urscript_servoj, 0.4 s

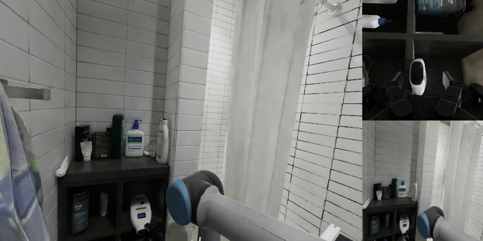R joints -165 4 90 -278 -87 -92, 571 303 21, 95 31 6, -7 1 100, 66. Camera 22 507 576, 85 -52 -9, -51 -86 8
servoj([-2.8826, 0.0757, 1.5783, -4.8569, -1.5186, -1.5997])
rq_move(58)

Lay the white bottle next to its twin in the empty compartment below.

servoj([-2.8747, 0.0856, 1.5961, -4.8772, -1.5247, -1.6007])
